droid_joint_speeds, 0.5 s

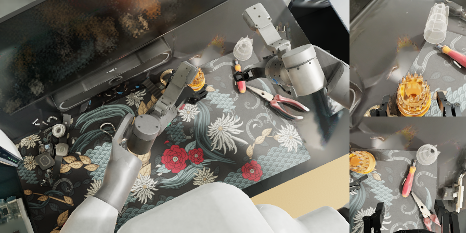R joints -2 65 -16 -122 109 52 -55, 372 -293 155, 41 4 -91, 9 -100 0, 72. L joints -21 5 56 -73 -17 26 -8, 431 -168 45, 45 -70 -55, -84 -54 0, 67. Camera 106 20 1149, 22 -10 -97, -39 -92 0

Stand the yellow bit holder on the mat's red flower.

[0.00, 0.00, 0.00, 0.00, 0.00, 0.00, 0.00, 0.00, -0.09, -0.06, 0.09, 0.16, -0.09, -0.08, 0.04, 0.08]
